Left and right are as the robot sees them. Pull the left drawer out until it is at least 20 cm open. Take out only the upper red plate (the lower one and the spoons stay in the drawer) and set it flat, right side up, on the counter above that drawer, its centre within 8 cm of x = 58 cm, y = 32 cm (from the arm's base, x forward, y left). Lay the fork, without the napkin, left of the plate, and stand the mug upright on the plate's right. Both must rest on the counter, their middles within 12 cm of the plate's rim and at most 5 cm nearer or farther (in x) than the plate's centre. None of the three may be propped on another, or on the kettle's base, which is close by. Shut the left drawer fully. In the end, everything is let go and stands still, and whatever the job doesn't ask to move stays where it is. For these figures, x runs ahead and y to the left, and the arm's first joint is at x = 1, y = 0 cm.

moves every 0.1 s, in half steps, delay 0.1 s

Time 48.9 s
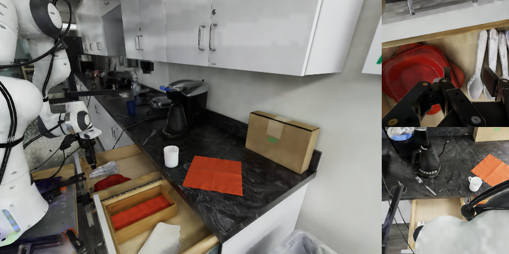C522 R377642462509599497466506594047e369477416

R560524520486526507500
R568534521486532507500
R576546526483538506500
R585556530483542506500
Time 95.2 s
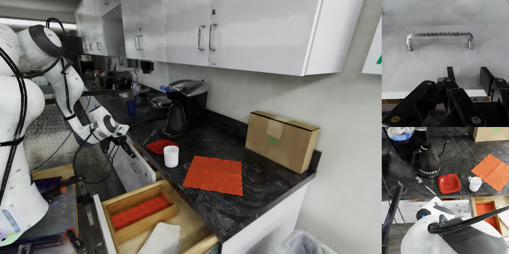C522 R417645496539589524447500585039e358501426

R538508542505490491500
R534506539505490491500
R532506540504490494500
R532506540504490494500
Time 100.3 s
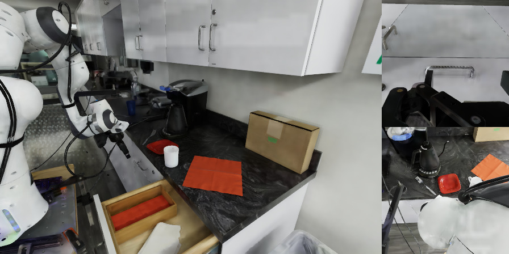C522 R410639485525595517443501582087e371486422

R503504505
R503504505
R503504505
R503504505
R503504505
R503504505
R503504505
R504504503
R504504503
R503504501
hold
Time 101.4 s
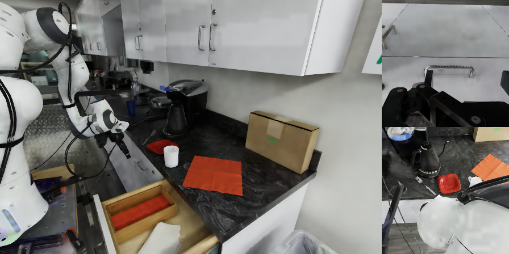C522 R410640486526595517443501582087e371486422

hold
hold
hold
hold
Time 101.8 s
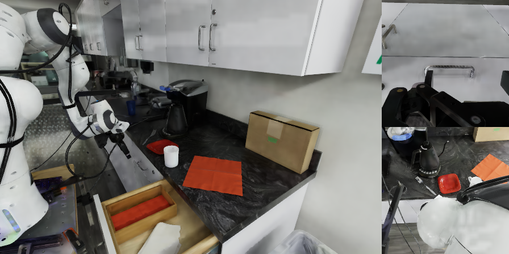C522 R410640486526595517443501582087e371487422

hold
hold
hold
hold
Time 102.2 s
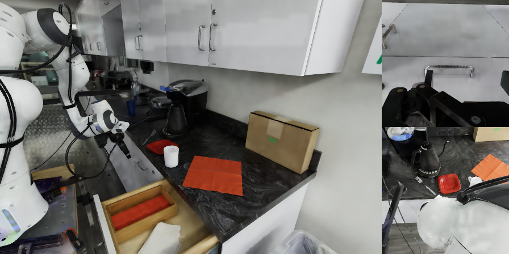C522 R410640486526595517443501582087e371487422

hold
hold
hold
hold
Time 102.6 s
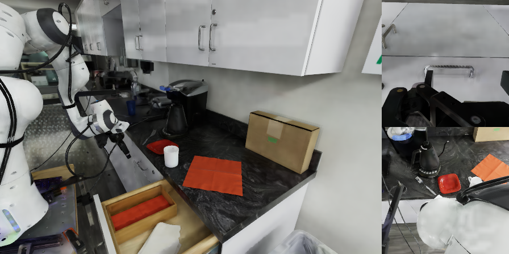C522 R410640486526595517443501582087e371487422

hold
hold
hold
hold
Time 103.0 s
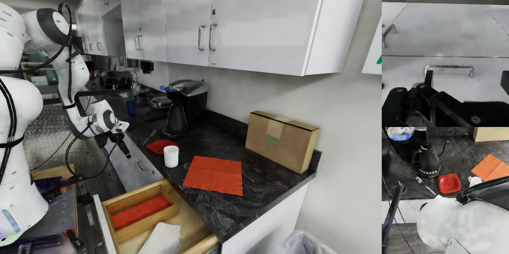C522 R410640486526595517443501582087e371487422

done
